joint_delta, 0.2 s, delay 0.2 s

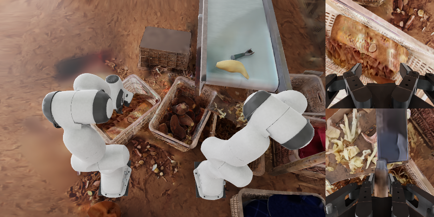R joints -47 5 -1 -149 2 159 -44, 306 -626 426, 6 -6 -100, -77 -64 -1, 25. L joints 7 3 -8 -156 1 159 59, 400 277 400, -1 0 -100, -96 27 0, 70. Camera -183 8 1537, 46 0 -89, 2 -100 1

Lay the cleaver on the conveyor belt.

R561384532587495304432475 L500500500500500500500501
